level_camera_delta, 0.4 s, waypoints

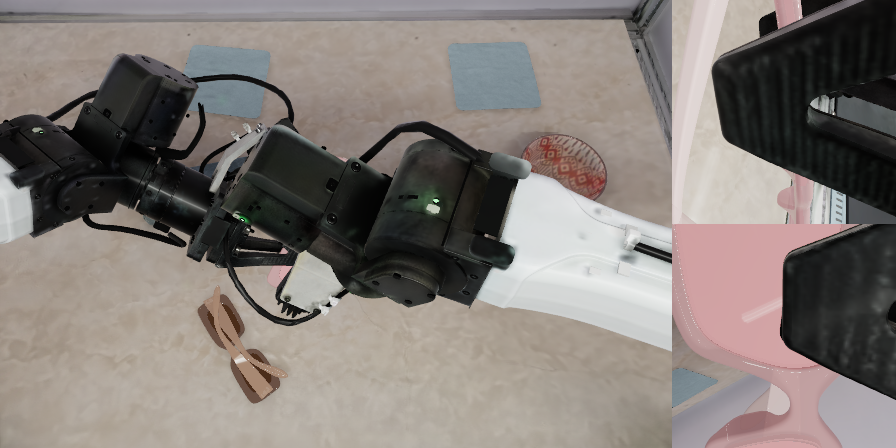R 7 463 268, -11 73 67, -88 -39 27, 43. L -43 498 225, 86 45 -24, 17 -69 -70, 26. Camera 701, 1 89 45, 100 -1 0

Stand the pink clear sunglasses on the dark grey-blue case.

R500500500500500500495 L499502496506499501499
